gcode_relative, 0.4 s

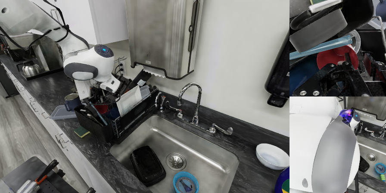R 498 94 195, 13 50 -86, 45 74 50, 30. Camera 77 -478 605, 73 46 -51, 51 -86 -4

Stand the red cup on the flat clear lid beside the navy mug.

G91 G1 X1.0 Y1.9 Z-4.1 A0.2 B0.5 C0.4 S29.6
